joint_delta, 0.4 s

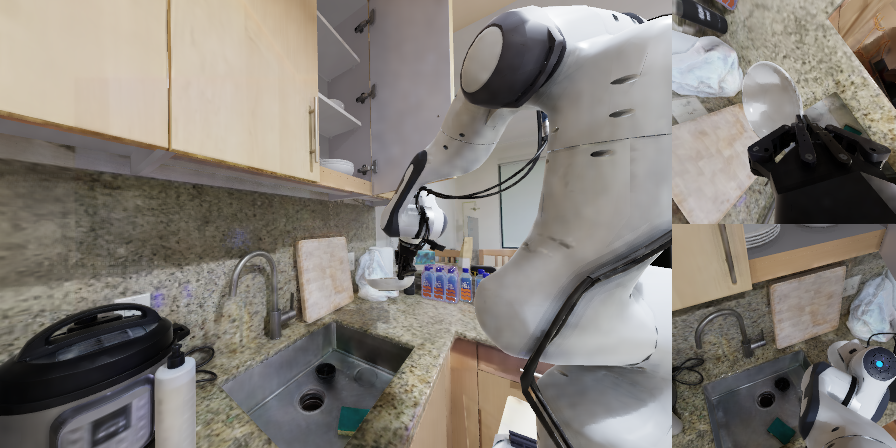R joints -48 -10 10 -144 12 160 -102, 437 -353 394, 38 -27 -88, -72 51 -47, 6. Camera 39 401 590, 70 -71 1, -71 -70 -2

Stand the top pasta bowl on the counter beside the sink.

R462568492502463594549495
